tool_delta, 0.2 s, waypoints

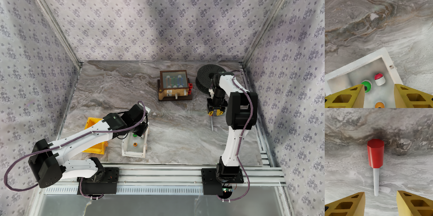R 291 895 463, 0 96 -29, 100 0 0, 31. L -110 811 357, 21 88 42, 86 3 -50, 28. Camera 952, 0 87 49, 100 0 0

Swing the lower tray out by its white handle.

R500500500500500500501 L547510511505509490499
